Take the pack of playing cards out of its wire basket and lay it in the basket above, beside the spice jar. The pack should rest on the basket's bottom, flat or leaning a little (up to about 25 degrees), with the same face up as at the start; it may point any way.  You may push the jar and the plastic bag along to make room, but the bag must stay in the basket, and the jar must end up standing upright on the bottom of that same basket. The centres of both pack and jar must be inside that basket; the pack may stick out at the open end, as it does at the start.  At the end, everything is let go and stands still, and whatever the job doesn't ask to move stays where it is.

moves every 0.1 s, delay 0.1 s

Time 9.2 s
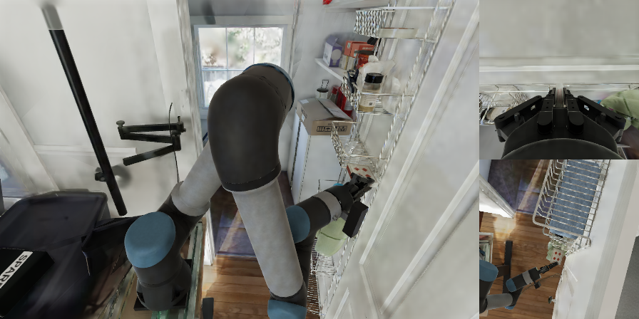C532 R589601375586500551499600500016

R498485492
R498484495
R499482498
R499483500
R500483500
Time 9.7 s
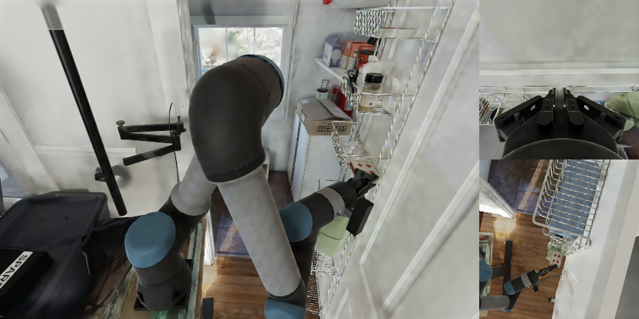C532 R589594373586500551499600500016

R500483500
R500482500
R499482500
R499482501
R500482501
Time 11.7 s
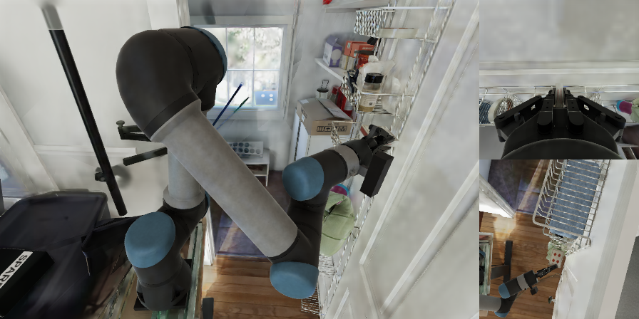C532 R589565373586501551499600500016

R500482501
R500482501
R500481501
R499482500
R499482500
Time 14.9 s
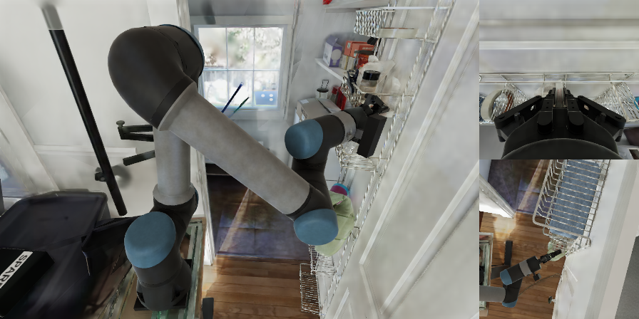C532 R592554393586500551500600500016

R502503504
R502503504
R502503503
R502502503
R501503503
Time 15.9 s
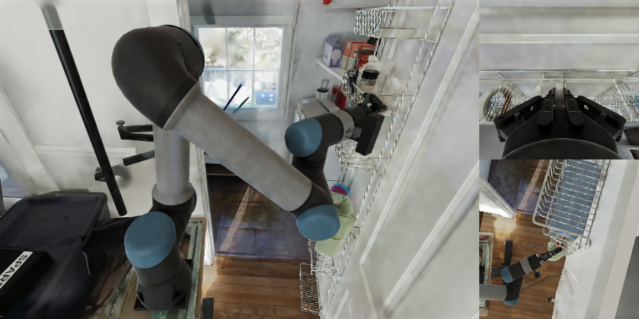C532 R593555395586500551500600500016

R502503503
R502503503
R501502503
R501502503
R501502502
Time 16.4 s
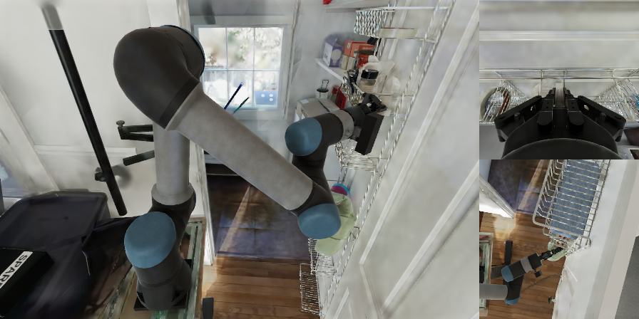C532 R593555397586500551500600500016

R501502501
hold
hold
hold
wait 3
R500500500500500500525
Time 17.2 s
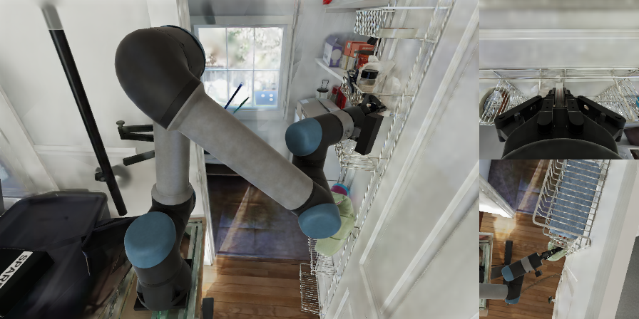C532 R594556397586500551500600500016

R500501500500500500525
R500501500500500500525
R500501500500500500515
R496501495
R493501491
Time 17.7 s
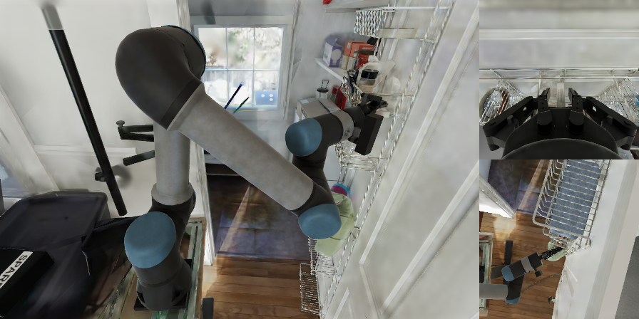C532 R594556397586500551500600500041

R490500488
R490499488
R490499488
R490499488
R493499492
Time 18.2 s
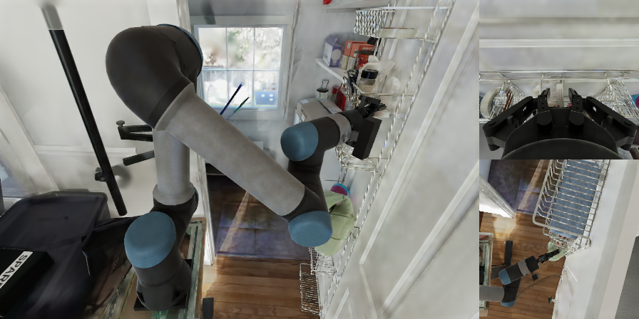C532 R590556392586500551499600500042

R494498492500500500505
R494497493500500500505
R493496492
R493494492500500499513
R493492490500500500513
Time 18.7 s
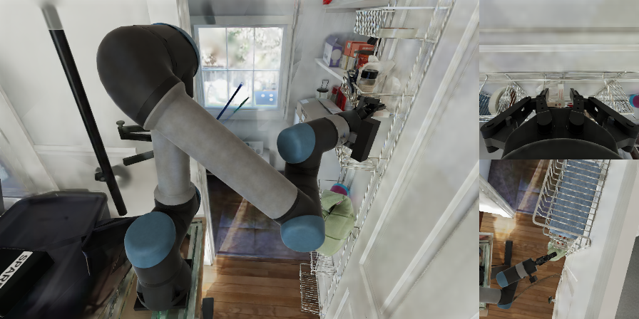C532 R588555389586500552500600500047

R492490489500500500524
R492489490500500500513
R493490491500500500523
R493490491500500500512
R495493493500500500511
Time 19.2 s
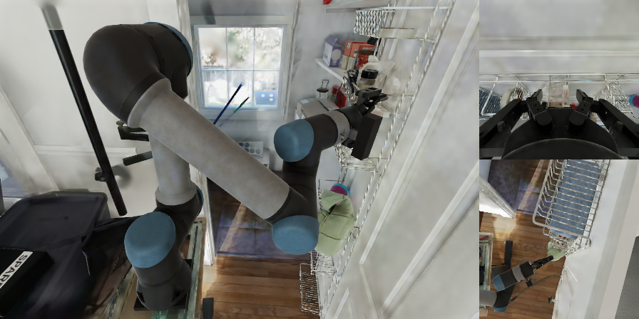C532 R585551385586500552500600500079

R496497496
R498500499
hold
hold
hold
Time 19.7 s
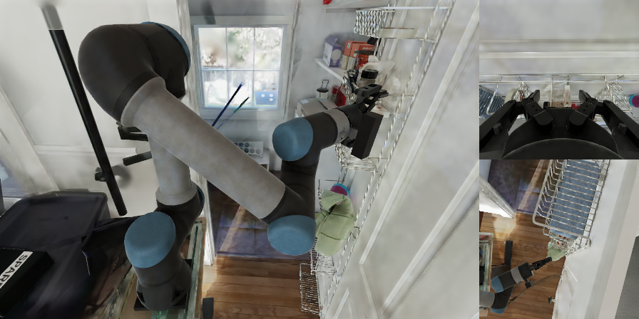C532 R584550384586500552500600500085

hold
hold
hold
hold
hold
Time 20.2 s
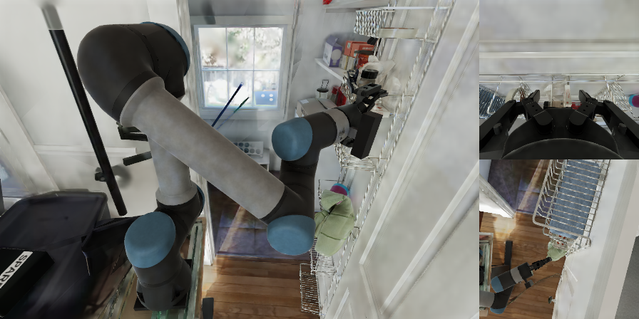C532 R584549384586500552500600500085

hold
hold
hold
hold
hold
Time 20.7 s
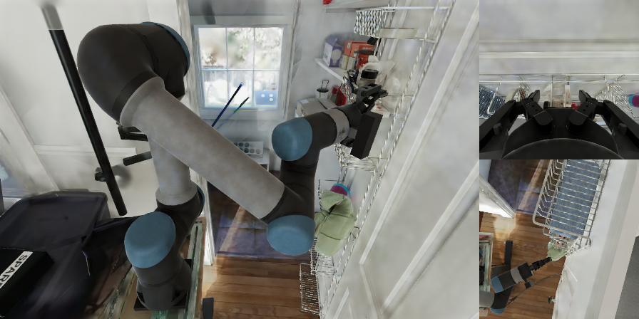C532 R584550384586500552500600500085

done
